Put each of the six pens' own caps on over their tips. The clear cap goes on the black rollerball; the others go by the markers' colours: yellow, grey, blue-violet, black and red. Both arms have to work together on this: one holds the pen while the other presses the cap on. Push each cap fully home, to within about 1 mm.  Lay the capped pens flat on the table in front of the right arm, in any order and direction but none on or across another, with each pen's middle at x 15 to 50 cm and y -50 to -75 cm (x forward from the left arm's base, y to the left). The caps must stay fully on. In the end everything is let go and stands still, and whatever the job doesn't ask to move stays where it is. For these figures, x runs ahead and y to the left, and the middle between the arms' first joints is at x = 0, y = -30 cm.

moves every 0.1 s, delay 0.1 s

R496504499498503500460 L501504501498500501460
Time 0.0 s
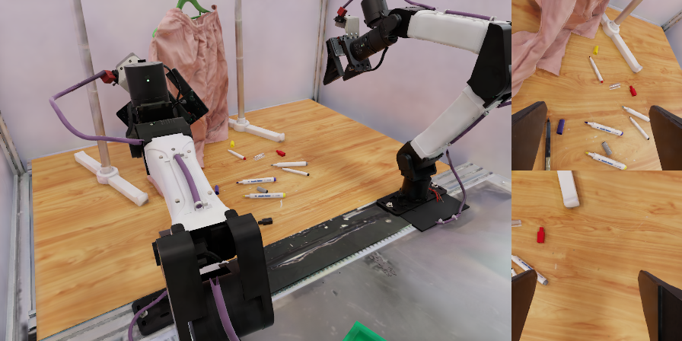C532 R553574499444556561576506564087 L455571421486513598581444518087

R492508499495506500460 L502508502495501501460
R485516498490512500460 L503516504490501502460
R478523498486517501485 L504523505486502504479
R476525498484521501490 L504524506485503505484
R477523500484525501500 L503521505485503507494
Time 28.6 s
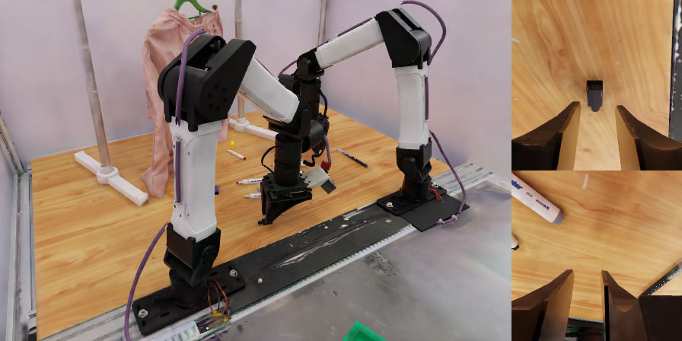C532 R539622476500600500559500581025 L504630408499600500524501403031

R466498484500490501500 L503512502
R467499485500490500500 L503511503
R473498488500493501500 L503511503
R476501491501494501500 L502511502
R480503494501496501500 L502510502
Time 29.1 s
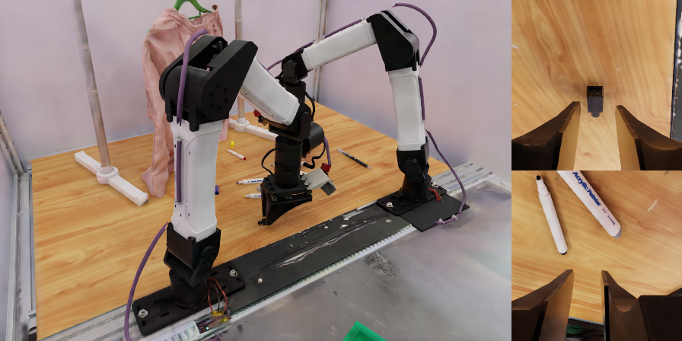C532 R530622470501600500549500587025 L505631408499600501525501403031

R480505495501496501500 L502510502
R480505496500496501500 L502509502
R482504497500496501500 L502510502
R481503498501497502500 L502508502
R482503498501497502500 L501505501
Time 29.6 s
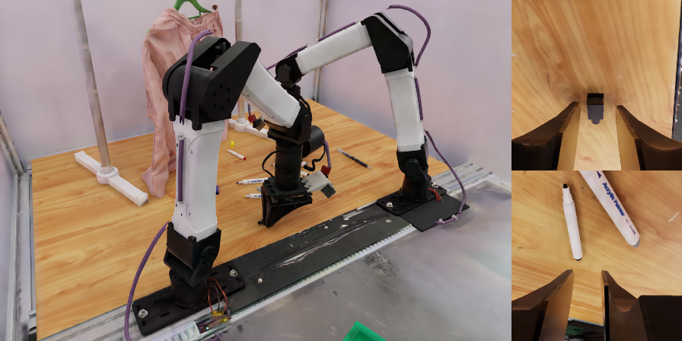C532 R528624467502600499545500589025 L505633408498600500525500403031

R481503498501497502500 L501503501
R482503499501497503500 L501502501
R483502501501498503500 L501502500
R485501503501499503500
R485501504502499503500
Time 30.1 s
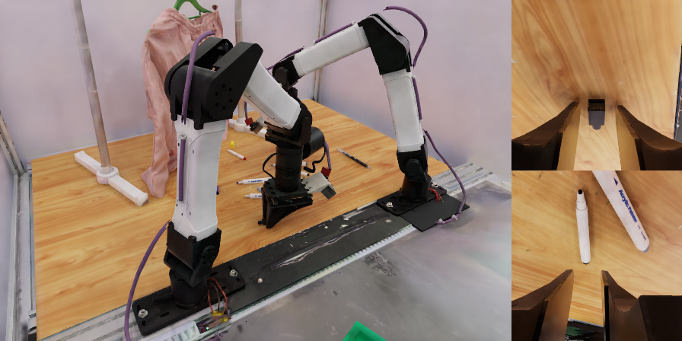C532 R526624465503600499542500591025 L505634408499600500525500403031

R486501504502499503500
R486501504502499503500
R487501503501499503500
R491501502
R495500501
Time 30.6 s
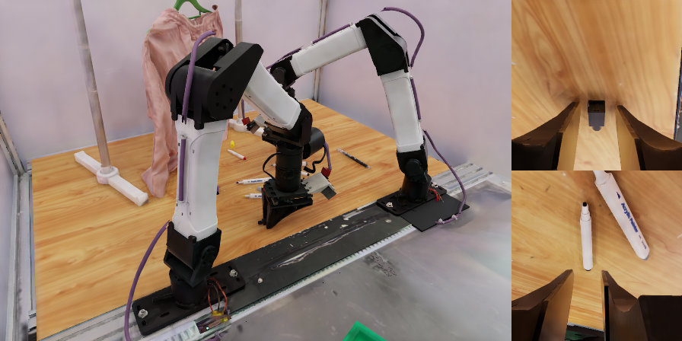C532 R523625466501600500542500591025 L505634408499600500524500403031

hold
hold
hold
hold
R500507500 L500500500499499500469
R500514500500501500500 L500500500499499500469
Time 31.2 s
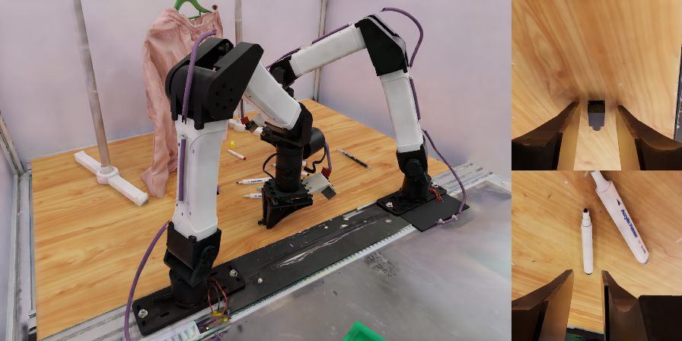C532 R522625466500600500542500591025 L505634408498600500524500403021

R501515499 L500500501500499500480
R503518498 L500500502500500500488
R507519496499502498500 L500500502500500500489
R509520496499502497500 L500500502500500500489
R509517496499502497500
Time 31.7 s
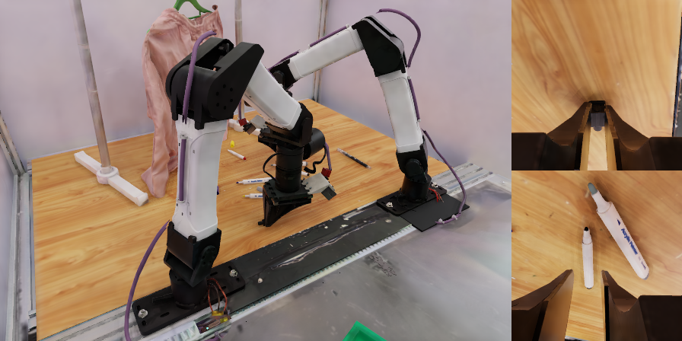C532 R520628467497600501542500591025 L505634408498600499525500403013

R509516496499501497500
R509515496499501497500
R509516496499501497500
R510516495499501496500
R510516495498501496500
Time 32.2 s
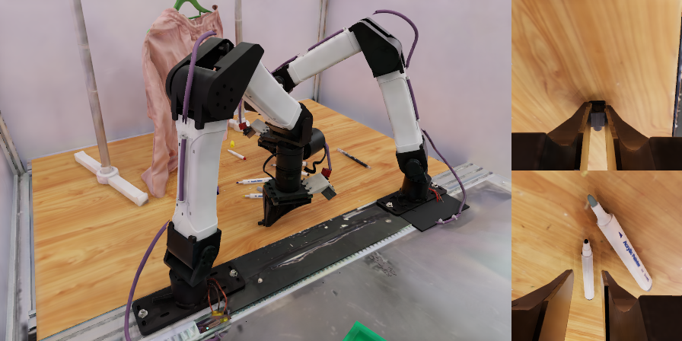C532 R520631467497600501542500591025 L505634408498600499525500403013

R510513495498501497500
R510511496499501497500
R511509496499501497500
R511508496499501497500
R511507496498501497500
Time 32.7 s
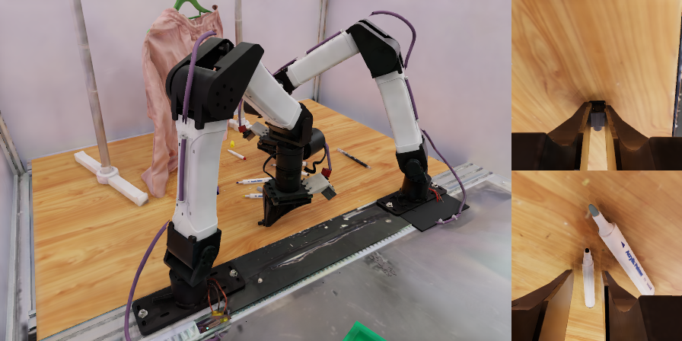C532 R520633467497600501542500591025 L505634408498600499525500403013

R511507495498501496500
R510505496499501497500
R507503498
R505502499
R504502499
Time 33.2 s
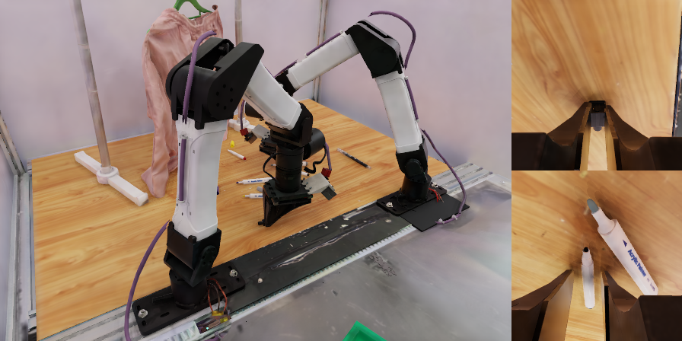C532 R521634466499600501543500590025 L505634408498600499525500403013

R504502499
R504502499499501499474 L500489502
R504501499499501499474 L500478502500499499490
R503501498499500499484 L500473506500493495490
R503501497499500499492 L500471508500486490490
R503501497499500499492 L498473510500480486490
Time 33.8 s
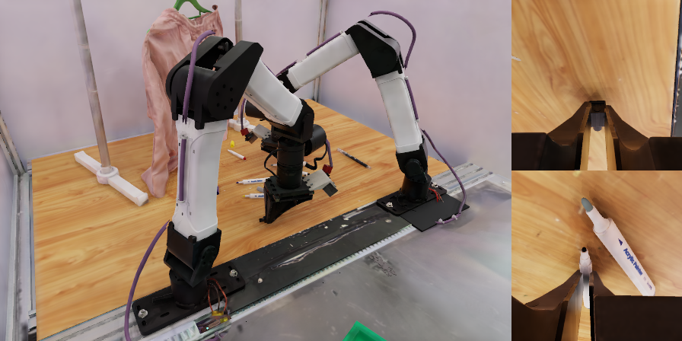C532 R522634467500600502543499590008 L506632409500600499528499404013

R503501497499500499492 L498473512501477484490
R503501498 L501476514501477483490
R503501498 L503478515501478482490
R503501497 L504480517501478482490
R503501498 L505481519502477481490
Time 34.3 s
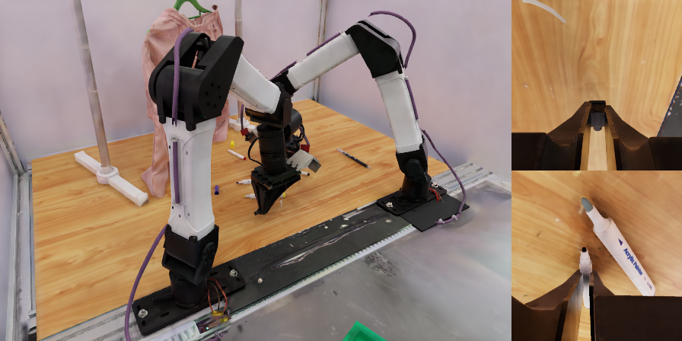C532 R522634467500600502543499590008 L502628412513599498551491415012

R503501498 L507481522503477481490
R503501498 L507482523504477480490
R503501497 L507483523504477480490
R503501497 L506483522504477480490
R503501498 L505484520503477480490
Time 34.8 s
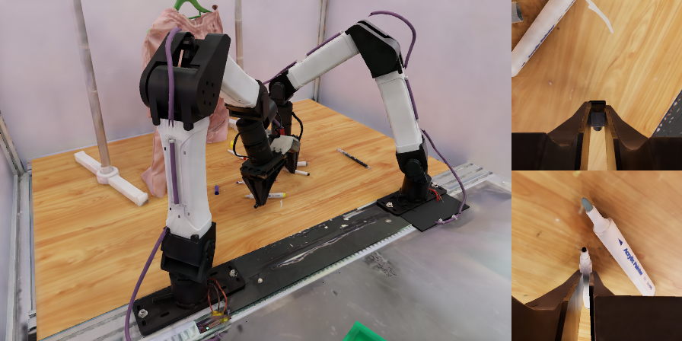C532 R522634467500600502543499590008 L501626420530595504572480433012

R503501498 L505485519503477481490
R503501498 L505485520503477481490
R503501498 L505485521504477481490
R503501498 L505483523504477480490
R503501498 L504483524505477480490
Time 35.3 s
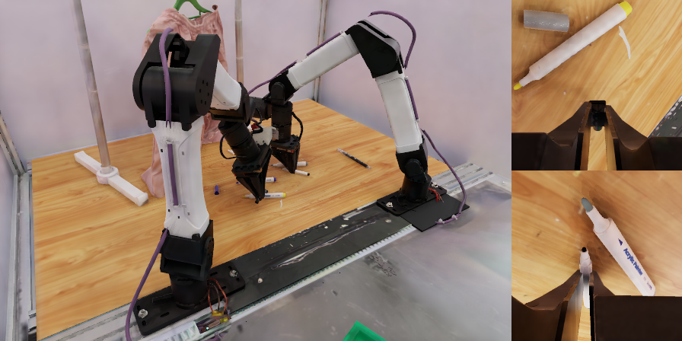C532 R522634467500600502543499590008 L500625426544588515585465460012

R503494497 L504481525505477480490
R503486497 L504481525505477481490
R502479496495500501492 L504480526506477481490
R501472495491499503492 L504479527506477481490
R497469493487499507492 L503479527506477481490
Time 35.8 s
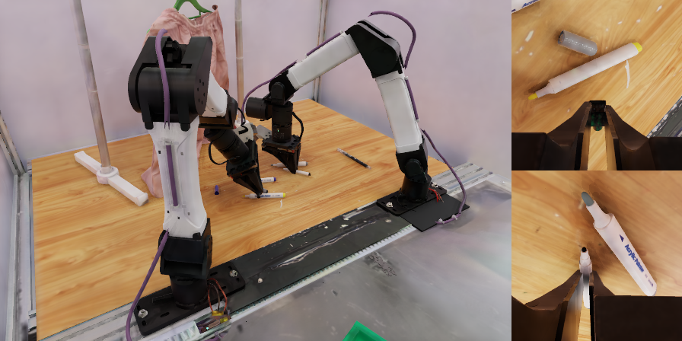C532 R523634465501600500543500590008 L499625432551581528586451484013

R492466493485498510492 L502478528507477481490
R488465493483497513492 L501477529507477481490
R487465490483496514492 L501476529508477481490
R486467488482496514492 L500475530508476481490
R486468486482496514492 L500475530508476482490
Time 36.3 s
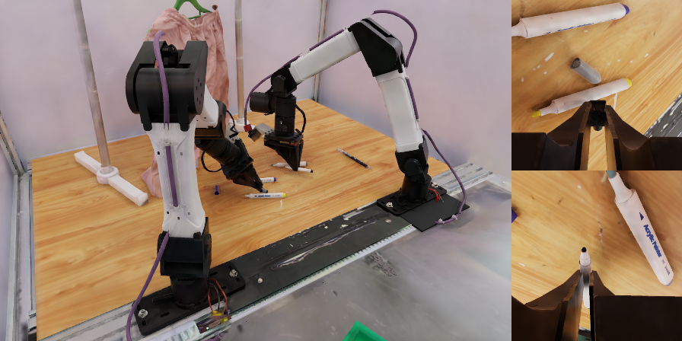C532 R523629462496598479544521588008 L498625439554572544575436512013

R485469485482496515492 L499474531508476482490
R485470485482496515492 L498473532509476482490
R486472484481495515492 L496473532509475483490
R485472484481496515492 L494475532508474484490
R485473484481496515492 L492476533508474485490
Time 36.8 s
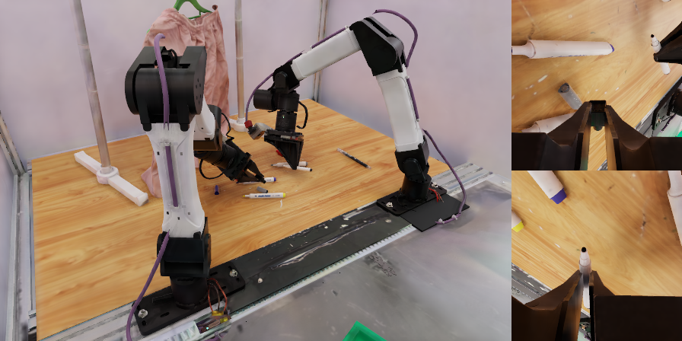C532 R521625456486590460539542582008 L498623445552562559556423532013

R484475484481496515492 L491477534508473485490
R484476485481496514492 L491479533507473485490
R484478486481497514492 L492482530506475486490
R485481490484497512492 L492483526506479489490
R485482493487498510492 L497483520507483492490
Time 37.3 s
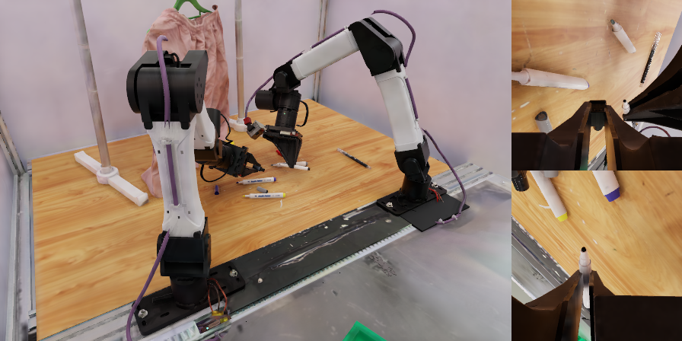C532 R518621451478579443533561572008 L495621453542555573532416545013

R484483497490498509492 L502483516507487494490
R482483499491498509492 L504485513507489495490
R482484500492498508492 L504486512506489495490
R483485500492498508492 L503487512506489495490
R487485500493499507492 L501487510506491497490
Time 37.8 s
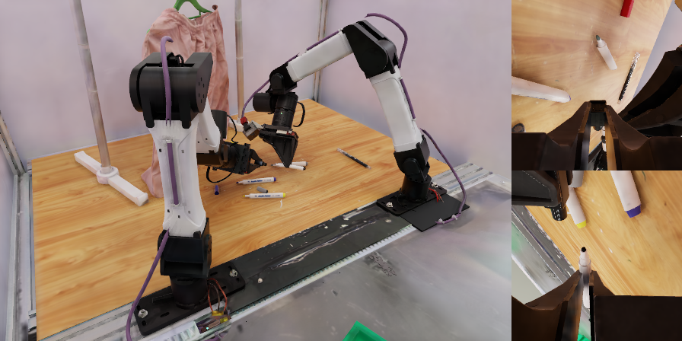C532 R515620450476574437530567568008 L497620456536552578521414547013

R490486499494499506492 L499487509506494498490
R492485500495499506492 L497487508506496499490
R492486501496499506492 L497488507506497500490
R492487501497499506492 L498488506506497500490
R492487502497499505492 L498488506507497500490
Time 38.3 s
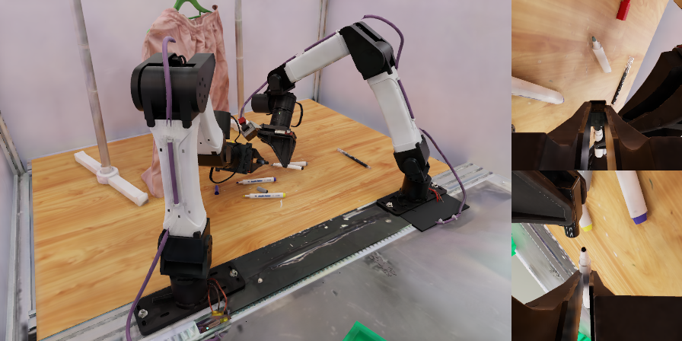C532 R514620450475572435529569566008 L498620457535551579517414548013

R494489501497499505492 L498489505506498500490
R497493500498500503492 L500491503505499500490
R500497499 L500492502503500500490
L501494501
L501496500
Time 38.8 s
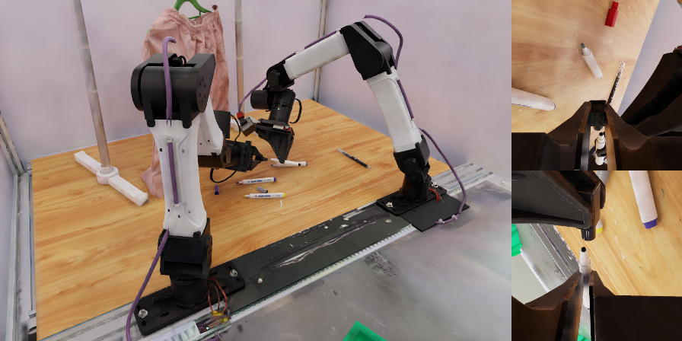C532 R512617450472569433525572564008 L497618458533547582516412544013

L501496500
L501497500
L500497500
hold
hold
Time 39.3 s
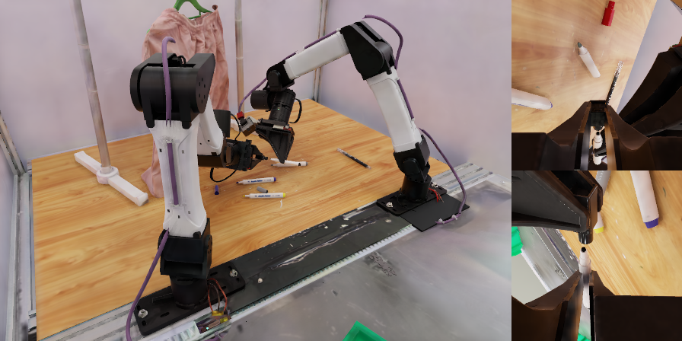C532 R512617450472569433525572564008 L497617458533546582516411543013

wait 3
R501500501
R501500502
R501500502
R501500502
R501500502
R501500502
R501500502
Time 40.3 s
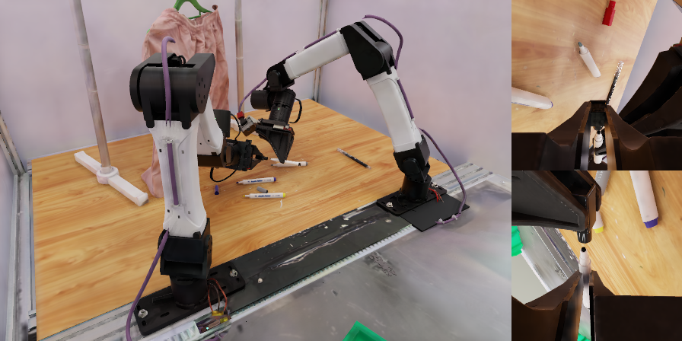C532 R512617450472569433525572564008 L497617458533547582516412544013

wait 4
L504500500
L508500498501502500490
L510499498
L511499497500503500490
L510499497
L510499497501503500490
R495500503501499502492 L512499495500503499490
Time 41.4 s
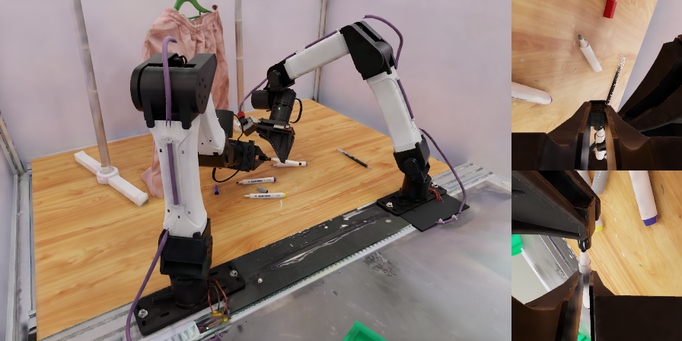C532 R513617450472569433525572564008 L499617457535547581517412544013

R490500505502499505492 L515500492499503498490
R485500507502499507492 L519500490499505497490
R481501509503500509492 L522500487498507496490
R474501512504500513492 L528500482497511495490
R470500514505501516492 L532501478496514494490
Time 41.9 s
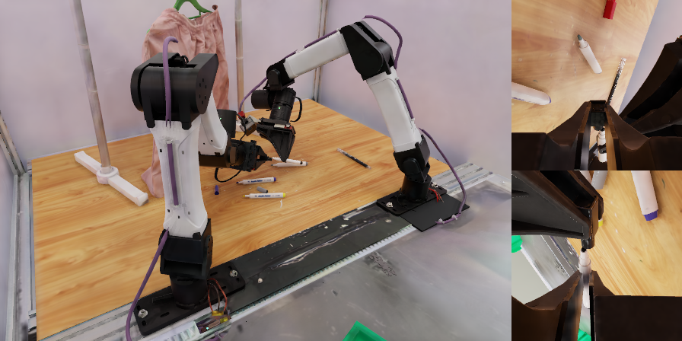C532 R513616451474569433526572564008 L500617457533547582518412544013

R466499516506501518492 L536501476496516493490
R463499518507501520492 L539501473496518492490
R462499518507501520492 L540501473495518492490
R459498520507501522492 L542501471495519492490
R457498521508501523492 L544501469495521491490
R455497522508501524492 L547501467495522491490
R452497523509501526492 L549501465494523491490
R451496524509501527492 L550501464494524490490
R451496524509501527492 L550501464494524490490
R451496524509501527492 L550501464494524490490
R451496524509501527492 L550501464494524490490
R451496524509501526492 L550501464494524490490
R451496524509501526492 L550501464494524490490
R451496524509501527492 L550501464494524491490
R451497524509501527492 L550501464494524491490
R451497524509501527492 L550501464494524491490
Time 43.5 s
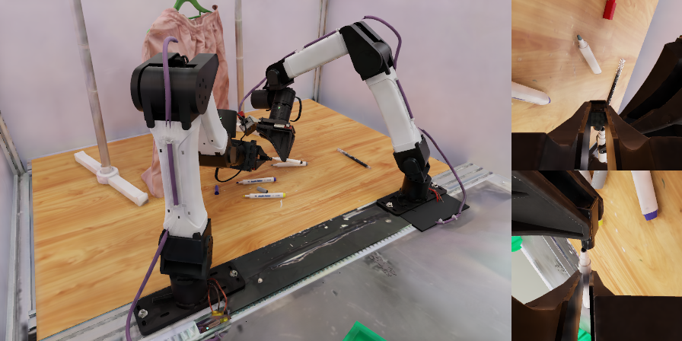C532 R513616451474569433525572565008 L500617457533547582517412544013

R460498519508501522492 L540501471495520492490
R470500514506501517492 L531501477497515494490
R477501510504501513492 L524501483497512495490
R483502507503501510492 L519501487498509496490
R487503505502501508492 L515501490498507497490
R491503503501501506492 L511501492499506497490
R494503502501501505492 L508500494499504498490
R496503500500501504492 L506500495499503498490
R498503499500500503492 L503500497500502498490
R500503498500500501492 L501500498500501499490
R502503498 L499500499
R503503497 L498500499
R505503497 L498500500
R506503496 L498500500
R504501497
R502499498
R501497499501501503492 L502500499
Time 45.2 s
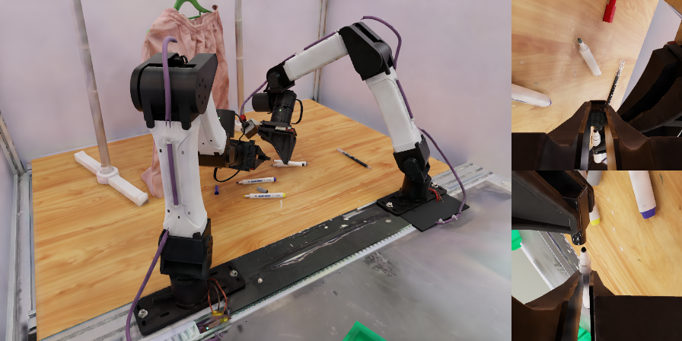C532 R514618450475569432526572564008 L499617458532547582517412544013

R501497499501501503492 L502500498
R501497499501501503492 L502500499
R500497499
R499498500
hold
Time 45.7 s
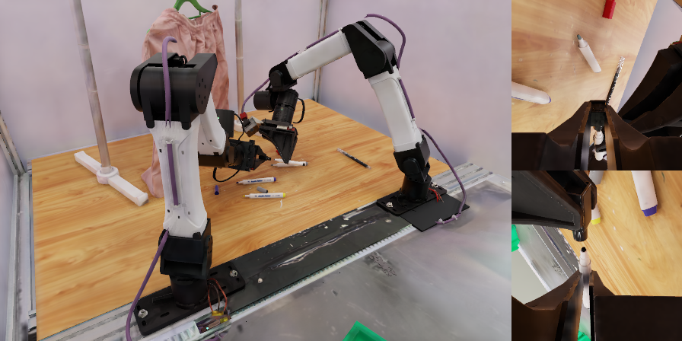C532 R515617450473570433525572565008 L500617457534547581517412544013

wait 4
L503501499500501500490
L506501498
L507501498500502500490
L507500498
L508501498500502500490
L510501497500503500490
L513501496500504500490
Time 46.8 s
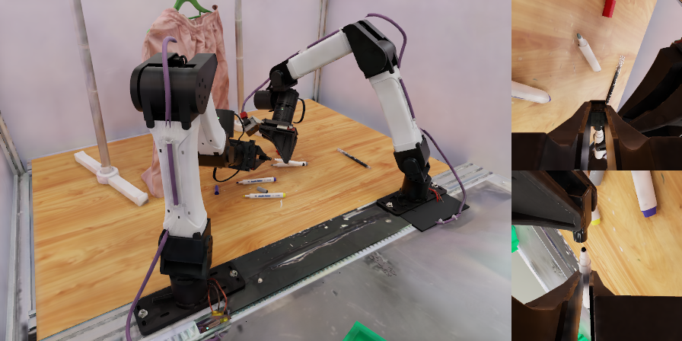C532 R515617450473569433524572565008 L500617457535547581517412544013

L511501496500503500490
L509500497
L507501498
L506501498
L506501498
L506501498
L506501498
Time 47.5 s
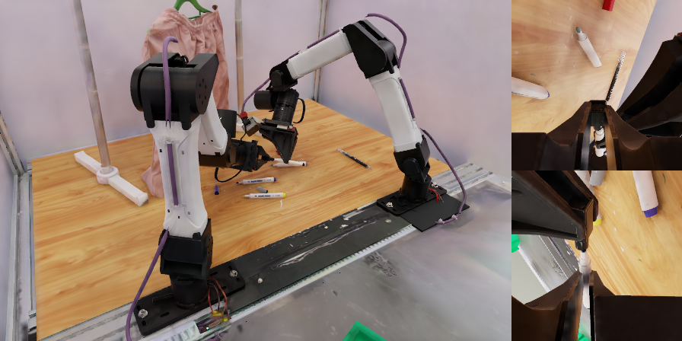C532 R515617450473569433525572565008 L502617456536547581518412543013

L505501499
L504501499
R498501501 L502501499
R497501501
R497501501
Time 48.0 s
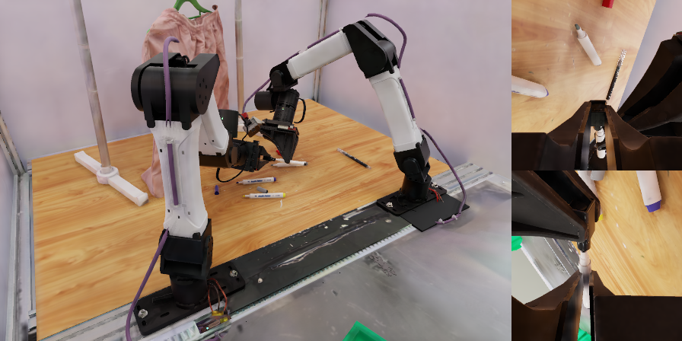C532 R516617449474569432526572564008 L503617456536547581519412543013

R497501501
R498501501
L498502499
L498502500
L498502499
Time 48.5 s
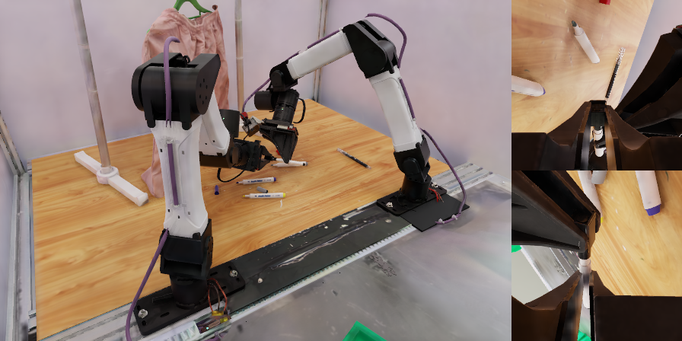C532 R515617450473569433525573564008 L504616456537546581519411542013

L498502499
L498502499
L498502499
L499502499
L499502499
L500502499
L500502499
L500502499
R495501503501501502492 L505502497499502499490
R491501505502502505492 L510502494499502498490
R486500507503502507492 L514502491498504498490
R483500509503501509492 L517501489498506497490
R478499511505501512492 L524501484498510497490
R473498514506501515492 L528502481497512496490
R470497516507501517492 L532502478497514496490
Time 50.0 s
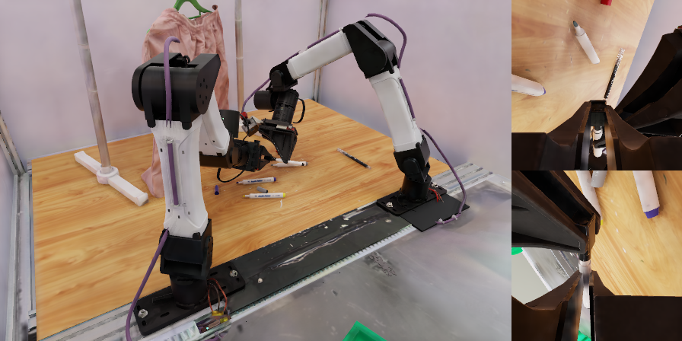C532 R514617450472569433526573564008 L503617456537546580517411543013

R467497518508500519492 L534502476497516495490
R466497519508500520492 L535502475497516495490
R464496520509500521492 L536502474496517495490
R463495521509500522492 L537502472496518494490
R461495522510500523492 L539502470496519494490
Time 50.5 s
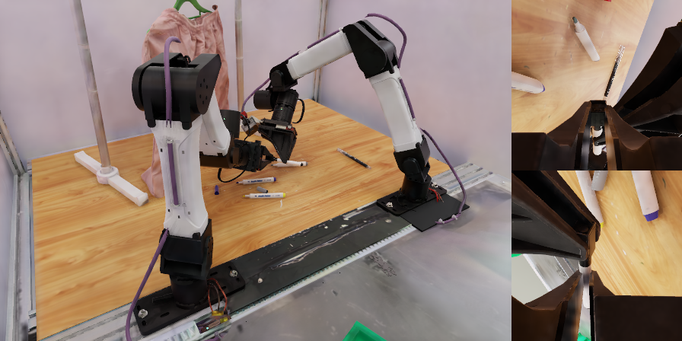C532 R514617450471569433526573563008 L504617456538547580517412543013

R459494523510500524492 L541502468496520494490
R457494524510500525492 L542502467495521493490
R457494524510500525492 L542502468495521493490
R457494524510500525492 L542502468495521493490
R458494524510500525492 L542502468496521493490
R458494524510500525492 L542502468495521493490
R458494524510500525492 L542502468495521493490
R458494524510500525492 L542502468496521493490
R458494524510500525492 L542502468496521493490
R458494524510500525492 L542501468496521493490
R465495520509500521492 L535502473496517495490
R473497515507500516492 L527502480497513496490
R480499511505500512492 L520502485498510497490
R487500507503501507492 L513502491498506498490
R493501504502500504492 L508502495499503499490
R499501500500500501492 L502502499500500500490
L502502499500501500515
R498501501 L502501499500501500515
R498501501 L503501499500501500513
L501500500
R502500498 L500497502
R502500498 L500497503
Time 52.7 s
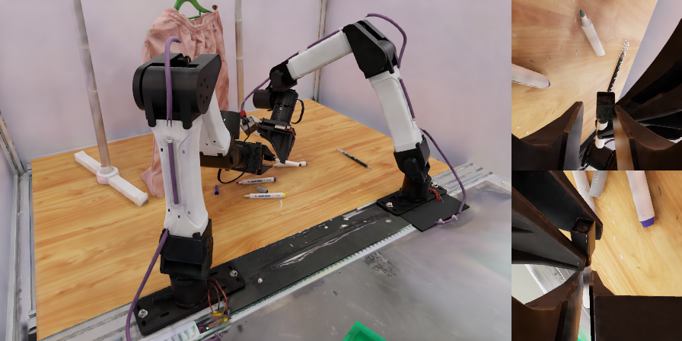C532 R513617451470569434525572565008 L505618455540548578517412545026

R503499498 L499497503
R503499498 L499497503
R502500498 L499497503
R502500499 L494492494
R502500499 L490487485
R508501507503499498492 L486487478496500504500
R514502515506497498492 L485485477491501507500
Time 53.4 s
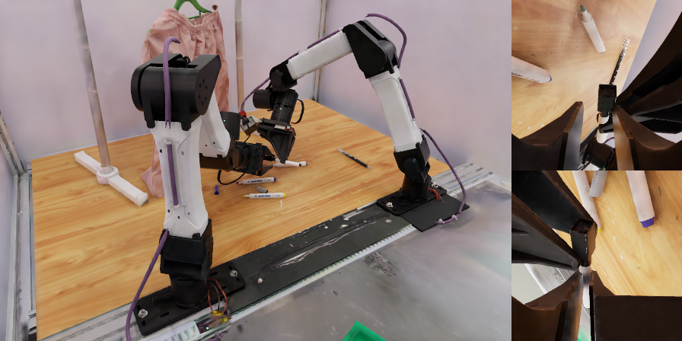C532 R513617451470569434525572564008 L505616452540548578518412544026

R523504527511495497492 L487494483486502510500
R530505536515493496492 L488505487482503512500
R531504538517491496492 L490511490481503512500
R532503540519490496492 L490514489480503513500
R531501542521489496492 L490515489479502513500
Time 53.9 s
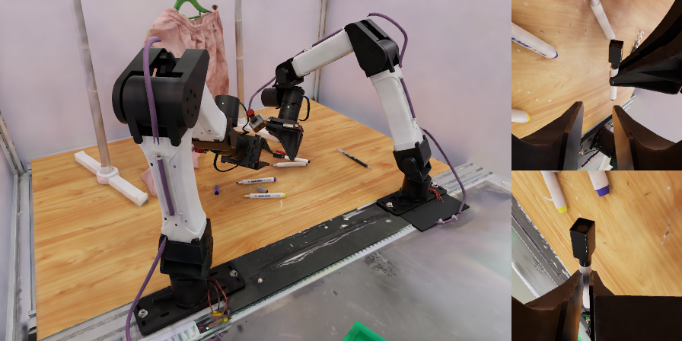C532 R521620460474575440526566571008 L503613448538560570527420553026

R529499542521489497492 L490515490480502513500
R530497544522489497492 L490517489479502513500
R530495546522488497492 L489518487478503513500
R530493545522488497492 L491516487479503513500
R530492546523488497492 L492514487479503513500
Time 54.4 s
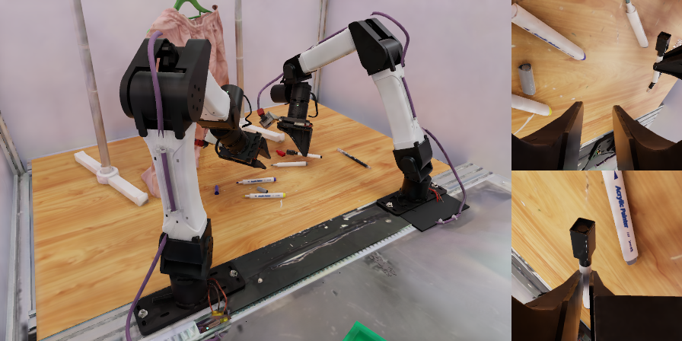C532 R532624474484587453521549584008 L501616448530578554539438568026

R531491547523488498492 L493514485479504513500
R529491546523489498492 L493513485480504513500
R530492547523489497492 L492513484479504513500
R531495548523489497492 L491512483479504514500
R530496546522489496492 L491510484479504513500
